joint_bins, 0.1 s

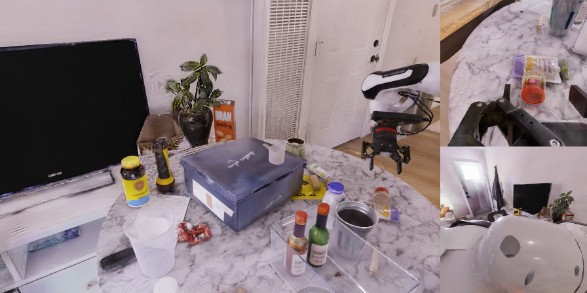R joints -48 82 7 -33 14 59 21, 440 -314 92, -38 78 -49, 90 44 0, 77. Camera 267 592 577, 65 -61 -45, -70 -71 -3

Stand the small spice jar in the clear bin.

126 118 128 105 131 143 129 220
